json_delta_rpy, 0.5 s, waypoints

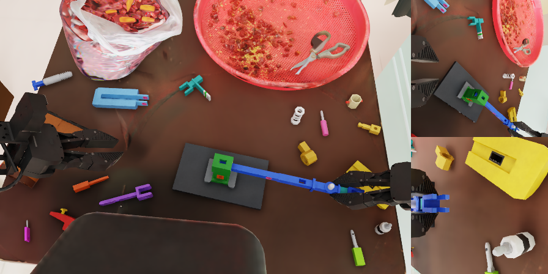R 338 -322 76, 10 70 -70, -99 15 0, 22. L 349 170 179, 37 -64 -67, -86 -50 0, 26. Camera 73 -45 819, 45 4 -89, 9 -100 0

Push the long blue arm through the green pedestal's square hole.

{"right": {"position": {"x": 3.8, "y": 14.1, "z": 1.3}, "rotation": {"roll": -0.1, "pitch": -0.4, "yaw": 0.1}, "grip": 0.09}, "left": {"position": {"x": 0.1, "y": -0.1, "z": 0.2}, "rotation": {"roll": 0.1, "pitch": 0.0, "yaw": 0.0}, "grip": 0.25}}
